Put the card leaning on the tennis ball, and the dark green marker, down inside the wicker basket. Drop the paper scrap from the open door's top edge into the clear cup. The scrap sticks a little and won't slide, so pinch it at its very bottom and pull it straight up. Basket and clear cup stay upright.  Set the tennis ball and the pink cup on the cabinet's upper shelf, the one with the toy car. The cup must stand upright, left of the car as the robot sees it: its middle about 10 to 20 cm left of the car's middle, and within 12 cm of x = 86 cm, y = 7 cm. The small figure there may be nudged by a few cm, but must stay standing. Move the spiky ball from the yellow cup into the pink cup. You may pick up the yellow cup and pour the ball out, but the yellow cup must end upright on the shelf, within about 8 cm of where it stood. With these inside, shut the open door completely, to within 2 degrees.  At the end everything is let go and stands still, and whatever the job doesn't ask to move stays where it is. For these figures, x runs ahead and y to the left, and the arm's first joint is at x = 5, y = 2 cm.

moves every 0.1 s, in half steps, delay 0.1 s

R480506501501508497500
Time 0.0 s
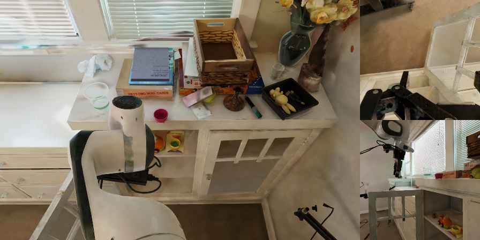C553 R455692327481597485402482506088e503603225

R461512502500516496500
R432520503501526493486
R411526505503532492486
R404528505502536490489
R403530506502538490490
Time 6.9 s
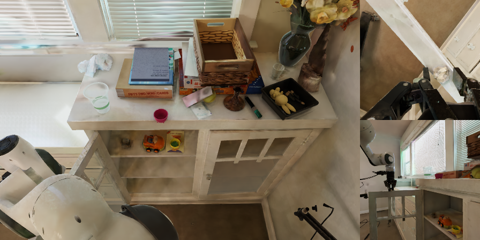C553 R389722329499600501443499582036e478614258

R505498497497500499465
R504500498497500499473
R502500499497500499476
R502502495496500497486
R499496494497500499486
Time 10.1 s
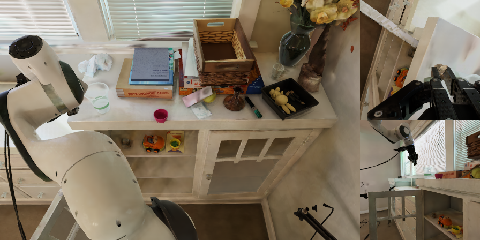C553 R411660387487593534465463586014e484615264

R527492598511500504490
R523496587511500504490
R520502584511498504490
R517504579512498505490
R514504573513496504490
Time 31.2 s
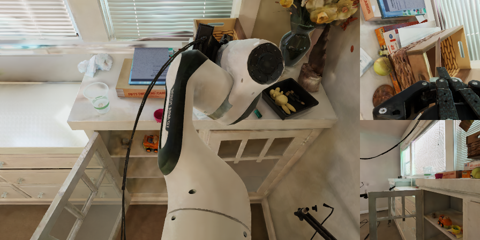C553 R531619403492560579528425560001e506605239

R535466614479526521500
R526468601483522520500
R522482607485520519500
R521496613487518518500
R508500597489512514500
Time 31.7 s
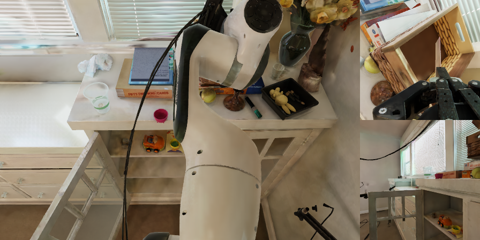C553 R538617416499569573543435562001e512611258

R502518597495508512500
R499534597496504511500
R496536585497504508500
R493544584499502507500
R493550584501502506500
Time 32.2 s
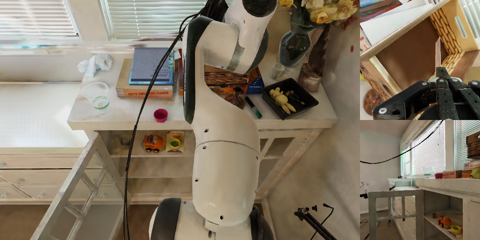C553 R541624430499571571547438563001e516621274

R489548577
R491552581
R490554583
R489548577
R485552568
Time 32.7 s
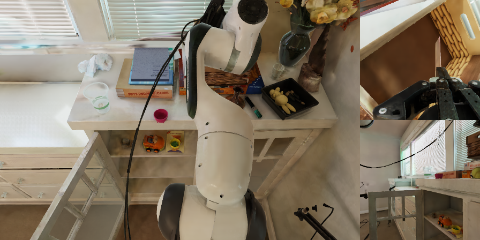C553 R542635441499571570547439563001e518631284

R482552558e497590566
R479540544e496570551
R478532536
R479524530
R479520529
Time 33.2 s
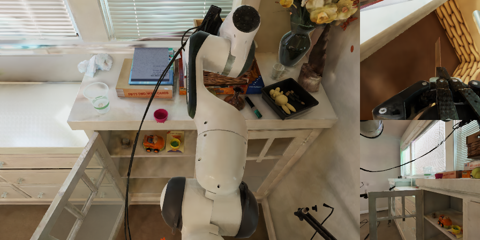C553 R542644447499572569547439564001e518639291

R480520528
R479520526
R480520523
R479518521
R479518521
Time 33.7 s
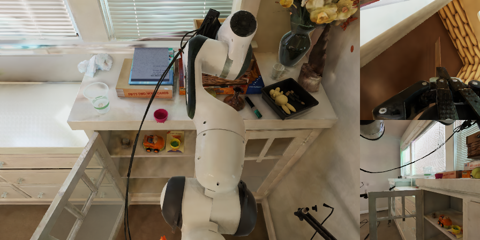C553 R541648449499571570547439564001e518641292

R479516520
R479512517
R481508516
R482504513
R482500513
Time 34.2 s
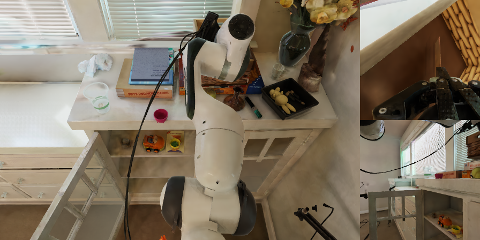C553 R541650450498571570547439563001e518641292

R482500513
R482500513
R486500512
R491500509
R499498507
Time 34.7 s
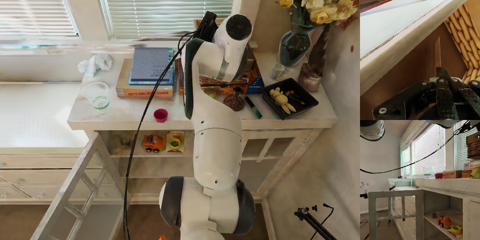C553 R538650451498571571548439563001e518641293

R503498505
R504496503
hold
hold
hold
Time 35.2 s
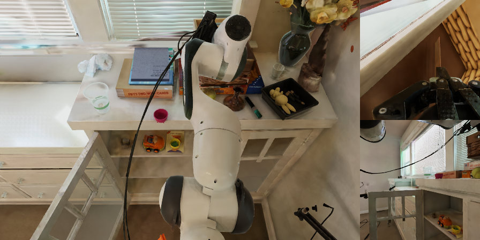C553 R539650452498570571549438562001e517642293

hold
R498502496
R498502496
R498502496
R498502496
R498502496
R498502496
R498502496
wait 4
R501500497499500498531
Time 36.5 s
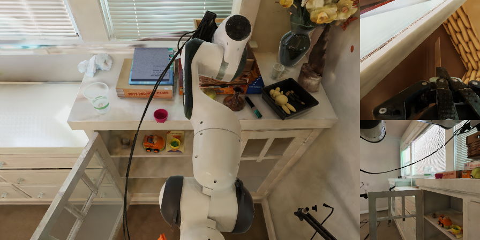C553 R538650452498570571549439562001e517643293

R501500497499500498531
R499500498499500498528
R499500498500500500518
R499500498500500500509
Re501504502
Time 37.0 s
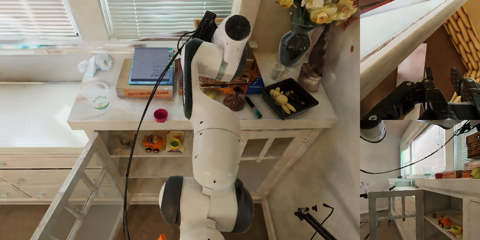C553 R538650452498570571549439562032e517643293

Re501504502
Re501504502
Re501504502
Re501504502
Re501504502
Re502506504
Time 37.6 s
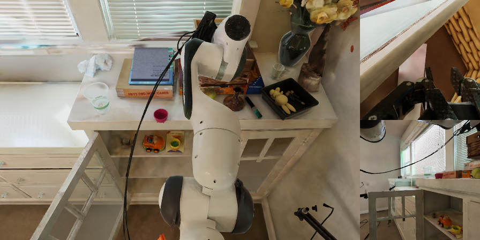C553 R538650451498571571549439562032e517642293

Re502508504
R504498503e503508505
R504498503e503510505
R504498503
hold
hold
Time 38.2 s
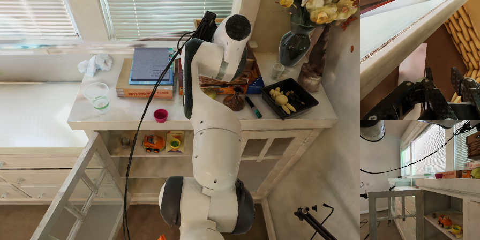C553 R538650451498571571549439562032e517642293

hold
hold
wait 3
R503484496
R504470491
R509438478
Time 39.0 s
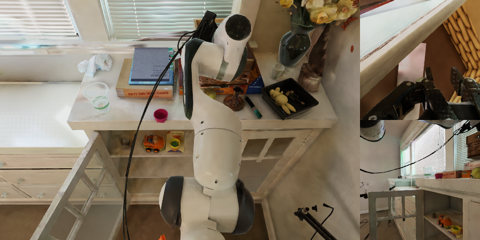C553 R539649451498570571549439562032e518641293

R511412463
R505396435e501452466
R498386411494498501500e497416436
R490388391492498502500
R482394375490498503500
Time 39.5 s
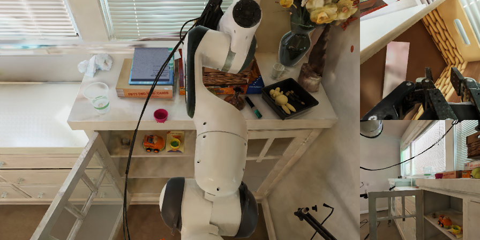C553 R541629444500567574549436559032e518635287

R482412366489498505500
R484432360489500510500
R496474363488502517500
R507508367489504523500
R512530385491504522500
